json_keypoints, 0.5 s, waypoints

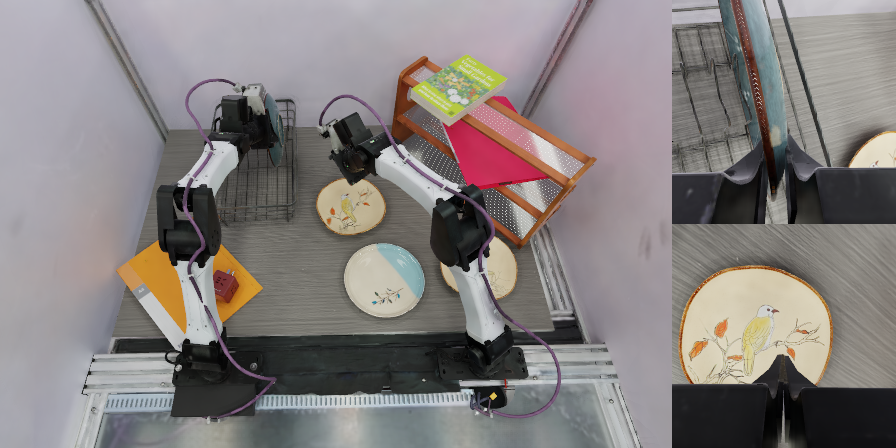R 469 -19 133, 54 24 -81, 57 -81 15, 0. L 589 194 166, 78 -33 -53, -23 -94 25, 9. Camera -194 16 980, 52 1 -85, -2 -100 -2
{"right": {"points": [404.8, -47.5, 230.4, 463.5, -11.1, 131.8, 475.0, -27.2, 134.7]}, "left": {"points": [494.8, 234.0, 229.3, 585.4, 180.8, 169.6, 592.0, 208.1, 162.3]}}

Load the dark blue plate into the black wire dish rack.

{"right": {"points": [406.2, -49.4, 229.3, 465.0, -13.1, 130.7, 476.4, -29.2, 133.6]}, "left": {"points": [494.8, 233.7, 224.2, 583.1, 174.2, 164.7, 592.7, 215.1, 153.8]}}
